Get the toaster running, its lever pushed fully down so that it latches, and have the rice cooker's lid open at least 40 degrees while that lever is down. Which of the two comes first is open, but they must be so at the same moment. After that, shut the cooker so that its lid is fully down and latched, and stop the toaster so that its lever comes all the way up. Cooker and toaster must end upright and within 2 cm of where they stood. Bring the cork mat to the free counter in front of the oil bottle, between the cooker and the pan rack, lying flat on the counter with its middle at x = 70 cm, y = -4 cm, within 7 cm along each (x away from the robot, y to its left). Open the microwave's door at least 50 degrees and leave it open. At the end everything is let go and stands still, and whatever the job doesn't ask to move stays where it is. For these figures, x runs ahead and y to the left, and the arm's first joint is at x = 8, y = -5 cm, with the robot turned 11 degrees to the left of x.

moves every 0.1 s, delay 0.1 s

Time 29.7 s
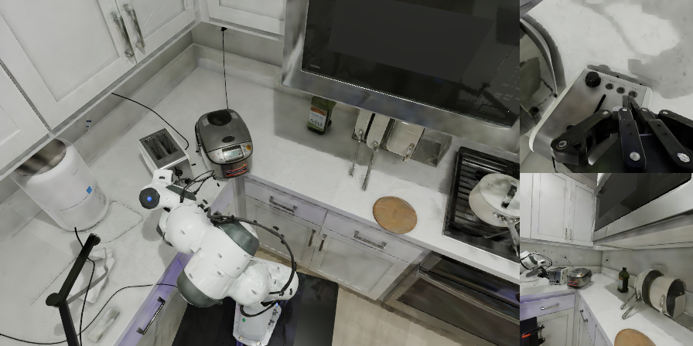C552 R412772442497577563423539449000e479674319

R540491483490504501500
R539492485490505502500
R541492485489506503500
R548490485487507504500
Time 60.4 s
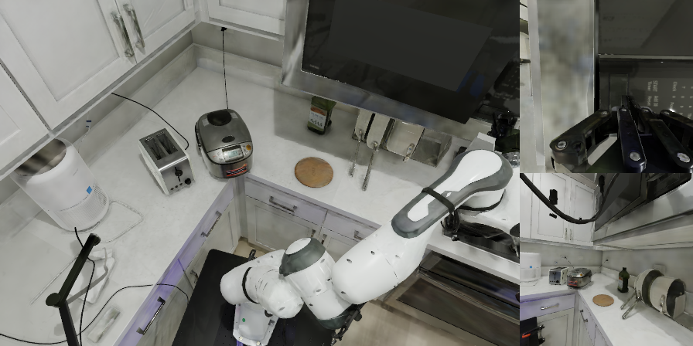C552 R659637406525501597498400501007e537683310

R491505493501491473512
R491504492502490470522
R491503492502490469515
R492501493503489469524
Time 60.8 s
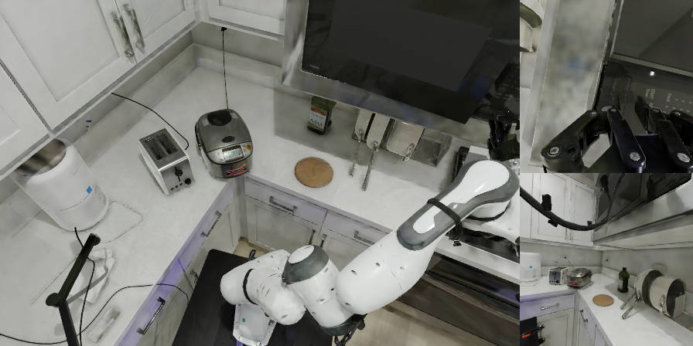C552 R657638404519497598475403502027e539686307

R492498492503489468518
R493496492503490468521
R495496491503490468513
R495496491503491468523
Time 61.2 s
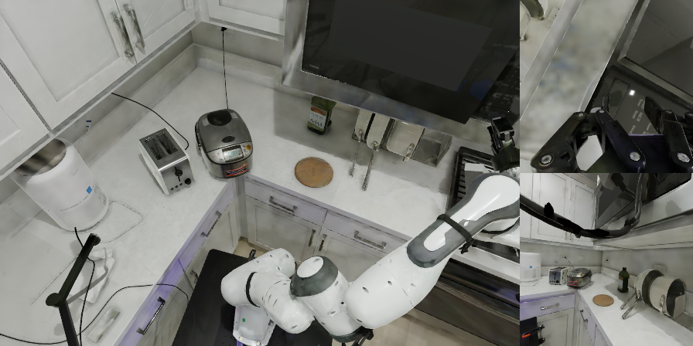C552 R655639402508494599449414499052e544691303

R496496491503491468516
R498498491503491468523
R499499491503491468518
R502500494503494477510
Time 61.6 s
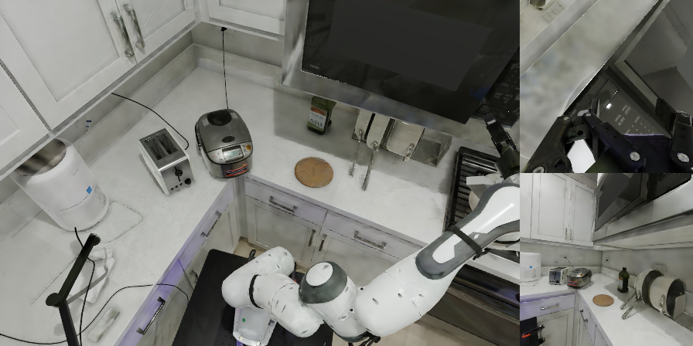C552 R652637399497493600427432493077e550696303

R505502496503496485500
R506503499502498491500
R506504500502499494500
R506504500501500495500
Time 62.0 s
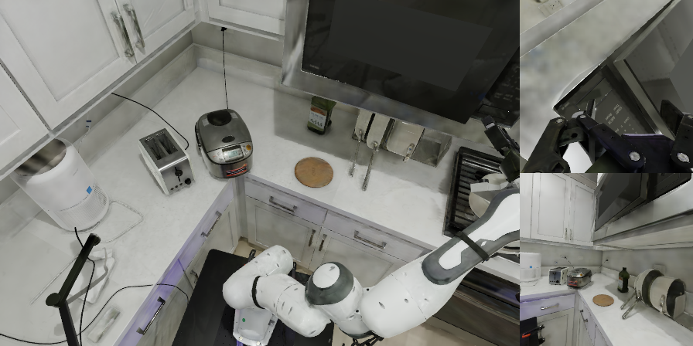C552 R651637398492492599420441489083e553698304

R506505500501500495500
R505504500501500496500
R503503500
R501501500
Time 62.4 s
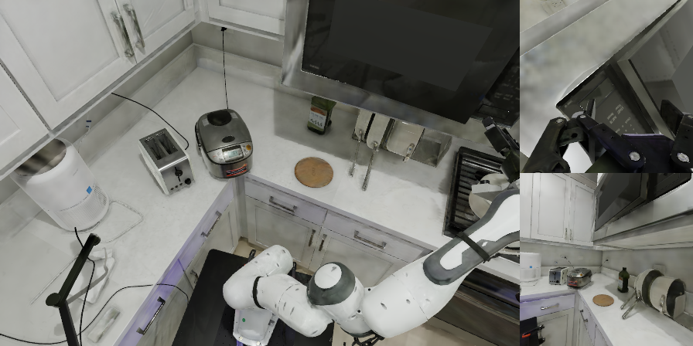C552 R652638398492492599418444489083e555699305

hold
hold
R498498500
R498498500
hold
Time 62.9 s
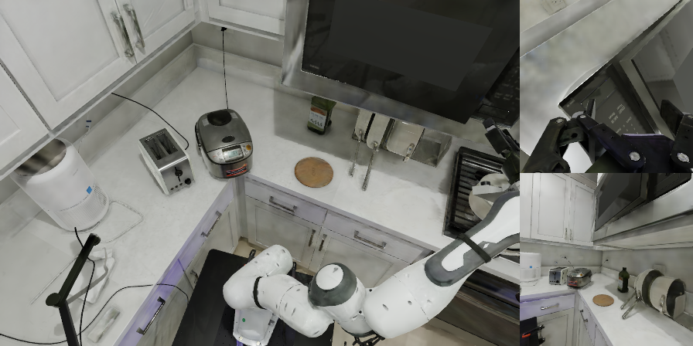C552 R653638398492492599417445488083e555700305

hold
hold
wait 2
R500501500500499496500
R499501500500498492500
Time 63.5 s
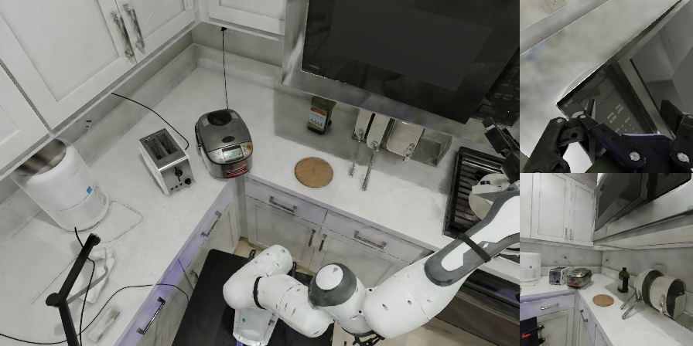C552 R653638398491492599417446488083e556700305

R498500500501496484500
R499499500502494479500
R500499501503493475500
R502500501503492474500
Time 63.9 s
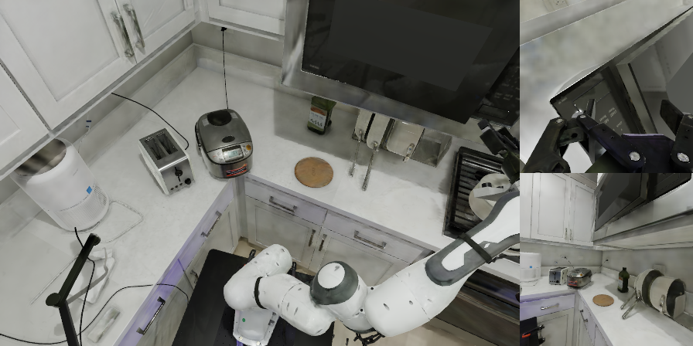C552 R650638398487495599410459486083e558701308

R503499501503492474500
R504498501504492473500
R498497511504494476505
R492496521504495478505
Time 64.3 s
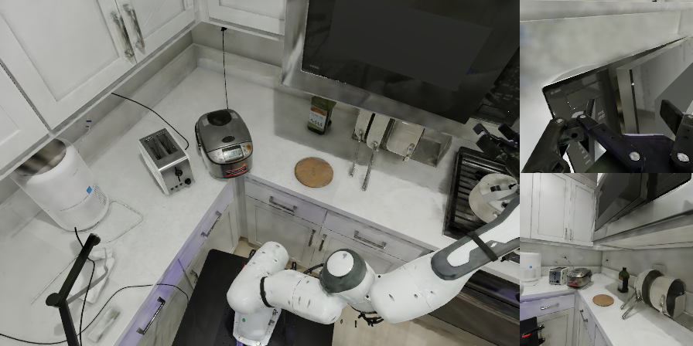C552 R649638398477499597404483477083e564704318

R484497530503497485500e498497501
R480498534502498491500
R476499532501500495500
R474502529500501497500
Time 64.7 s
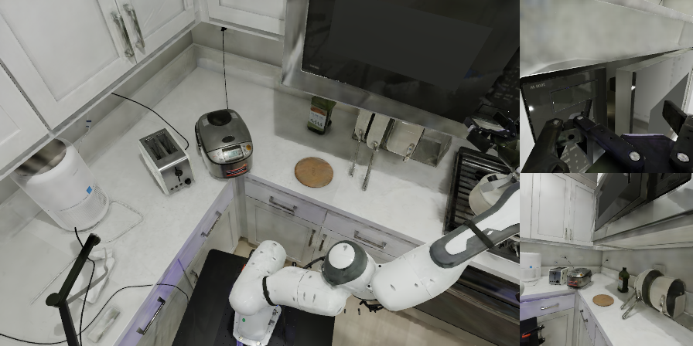C552 R645637407473499596404497473088e566704323

R472505522
R471506517
R470506510
R470507506
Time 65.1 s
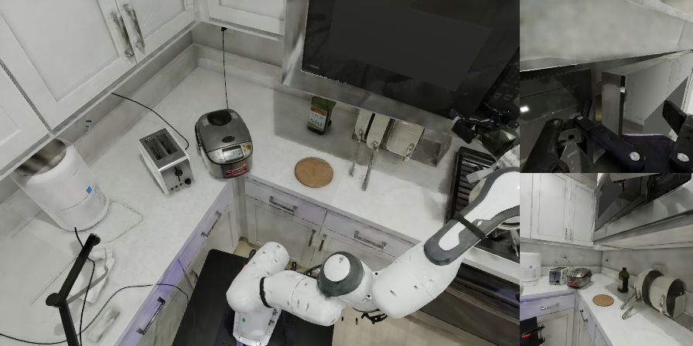C552 R638636413472500596404499472088e562702315

R470506493
R465506482
R458506476
R453506473
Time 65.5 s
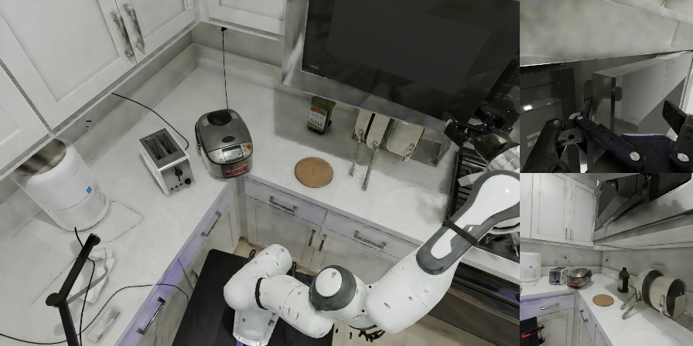C552 R632636408476501597403499476088e555700305

R454506476501496501500
R453505476502495501500
R453505475502495501500
R455504471503496501500
